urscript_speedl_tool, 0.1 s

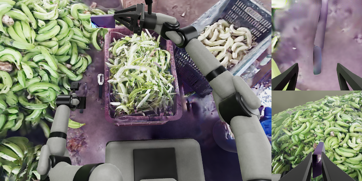R -51 468 426, -99 -10 8, 5 27 96, 14. L -306 960 232, -1 98 21, 100 1 1, 60. Camera 1032, 3 95 31, 100 -3 0

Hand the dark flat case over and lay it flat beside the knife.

speedl(in_tool([-0.004, 0.003, -0.003, 0.00, 0.00, 0.00]), a=5) # right
rq_move(255) # right
speedl(in_tool([0.032, -0.011, -0.021, 0.07, 0.05, -0.04]), a=5) # left
rq_move(85) # left
